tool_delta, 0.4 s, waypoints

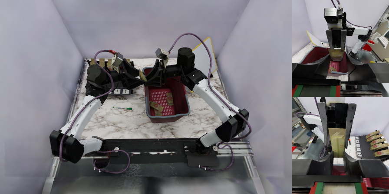R 6 568 420, -99 6 -14, -12 20 97, 31. L -18 538 418, 98 -17 13, 9 -21 -97, 55. Camera 957, 0 87 50, 100 0 0

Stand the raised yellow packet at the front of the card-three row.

R500500500500500500495 L502496501502501502485
